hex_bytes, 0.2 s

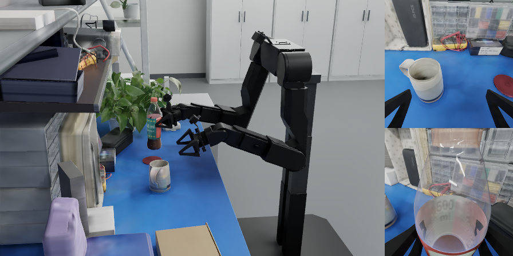R -170 621 1769, -77 13 -62, -63 -1 78, 62. L -46 649 1560, -93 34 -11, -12 -2 99, 99. Camera 795, 0 34 94, 100 0 0

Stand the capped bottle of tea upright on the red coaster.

72B7F78818098047FA9A2800800800800800800020
